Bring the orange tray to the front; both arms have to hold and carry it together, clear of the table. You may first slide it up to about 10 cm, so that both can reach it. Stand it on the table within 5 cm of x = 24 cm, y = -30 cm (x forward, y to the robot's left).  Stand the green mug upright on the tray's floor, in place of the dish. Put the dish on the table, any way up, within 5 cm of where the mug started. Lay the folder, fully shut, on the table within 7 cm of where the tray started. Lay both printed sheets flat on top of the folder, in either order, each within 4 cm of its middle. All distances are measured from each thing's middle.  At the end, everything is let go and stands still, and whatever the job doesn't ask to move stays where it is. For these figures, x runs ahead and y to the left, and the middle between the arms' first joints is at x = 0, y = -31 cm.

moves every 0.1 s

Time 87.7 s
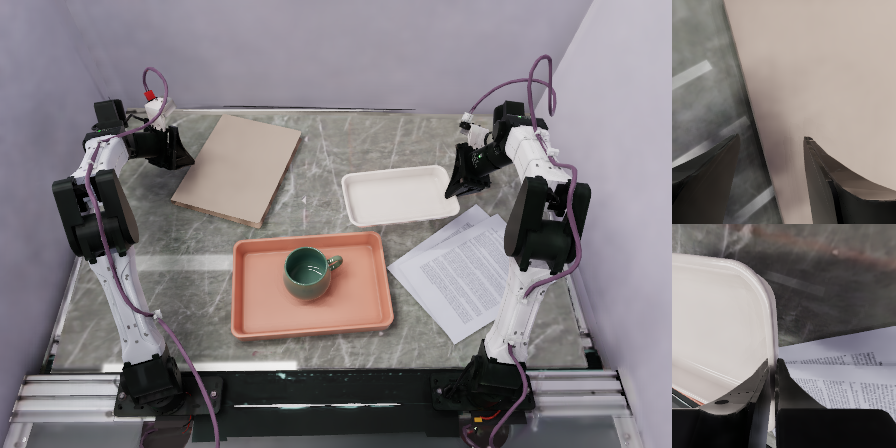C558 R567716402451584524587546516006 L411723435558556559581473447053

hold
hold
hold
hold
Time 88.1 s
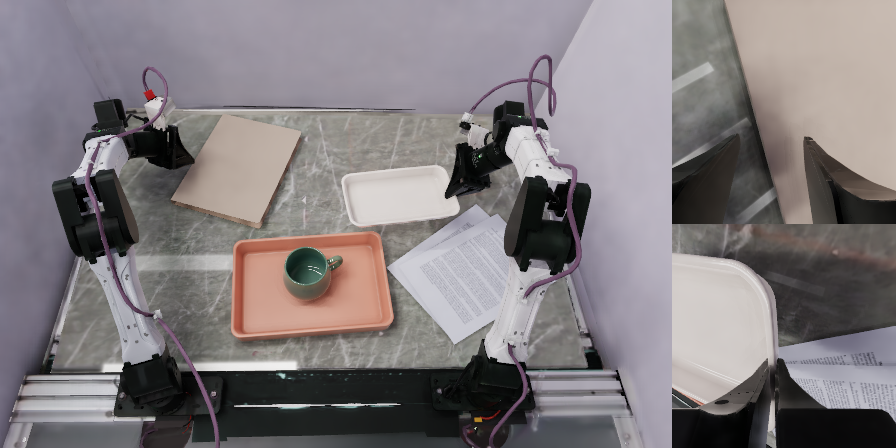C558 R567716402451584524587546516006 L410722435558556560581474447053

hold
L500502499
L501501499
L500501499
hold
L501512499
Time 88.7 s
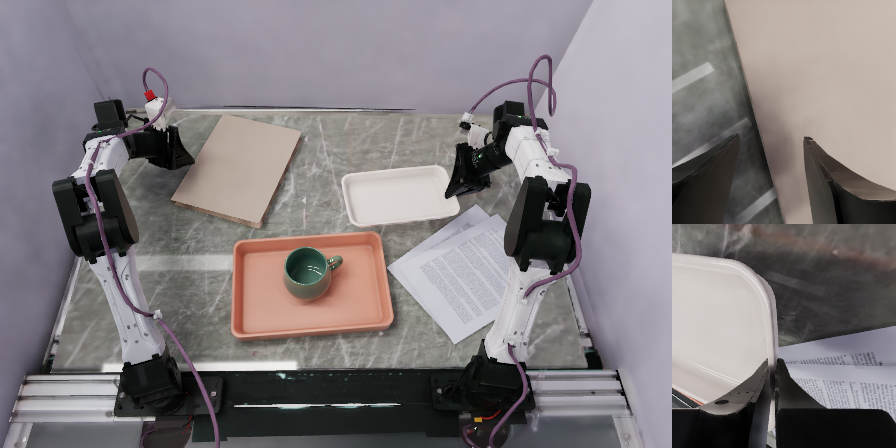C558 R567716402451584524587546516006 L411723435558556560581474447053

L501522500
L501526501
L500525502
L500521503
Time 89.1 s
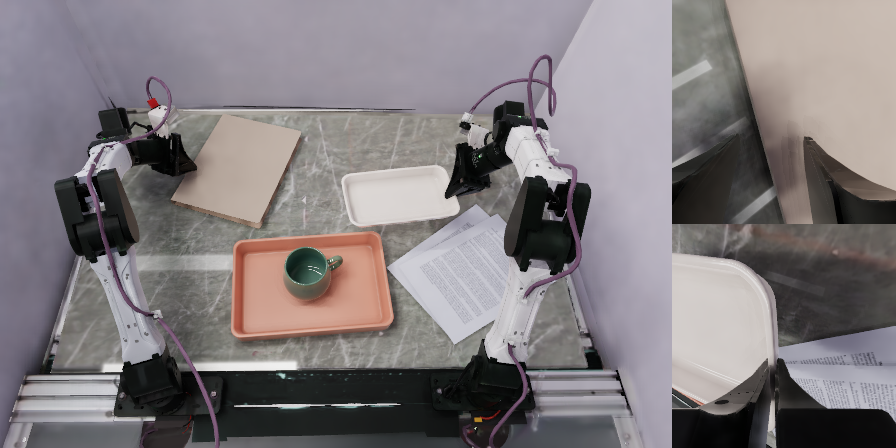C558 R567716402451584524587546516006 L411729434558556559580473447053

L500516503
L500510503
L499507503
L507506499
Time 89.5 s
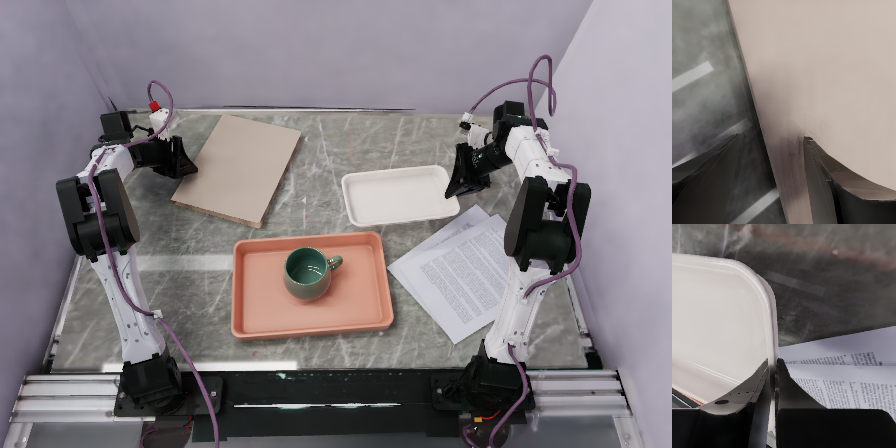C558 R567716402451584524587546516006 L411731435558556560581474447053

L515506496
L523506492
L528499492500497501500
L539499488499496501500
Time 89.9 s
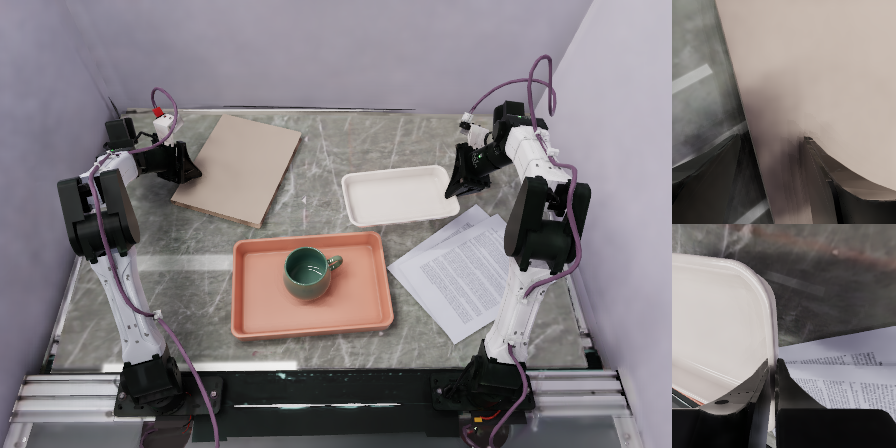C558 R567716402451584524587546516006 L413733433558554561581473447053

L545500486498494502500
L548500487498493502500
L550500487497492501500
L552500488497491500500
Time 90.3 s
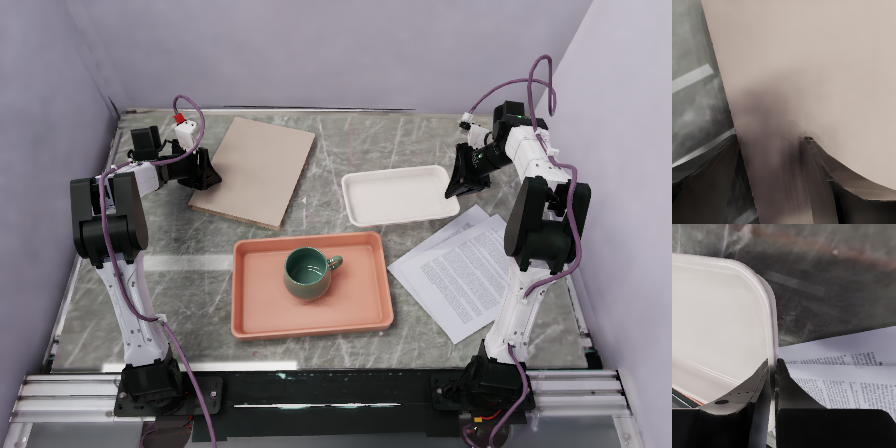C558 R567716402451584524587546516006 L428732428554555564583475450054

L551500489497491500500
L551500491497490500500
L550501492497490500500
L548500493497490500500
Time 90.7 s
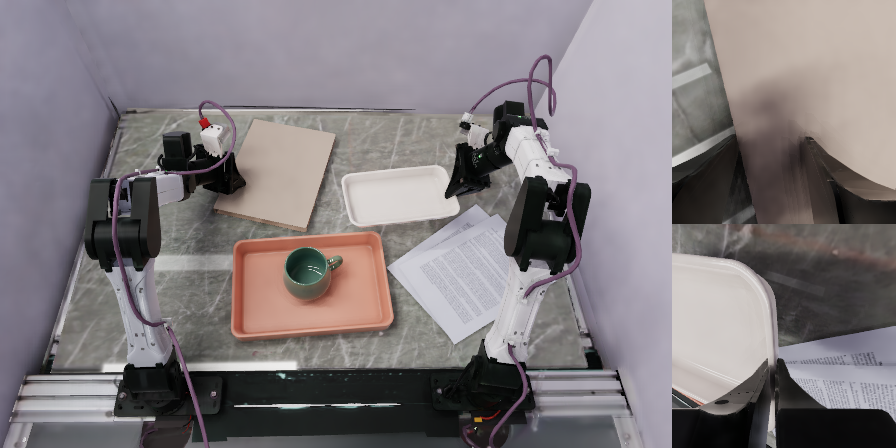C558 R567716402451584524587546516006 L443732425551555566586475455055

L546501493497490500500
L532500495497492500500
L518501496498493500500
L505486497497495500500
